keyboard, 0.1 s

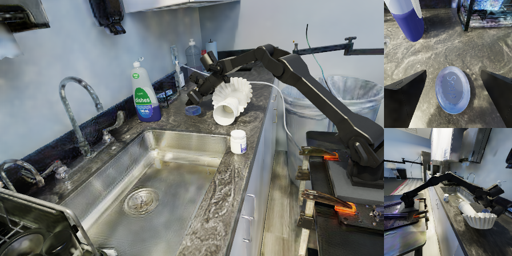R -48 339 931, -72 61 33, 42 1 91, 72. Camera 401, -6 45 89, 99 13 0

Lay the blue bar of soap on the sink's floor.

> f8
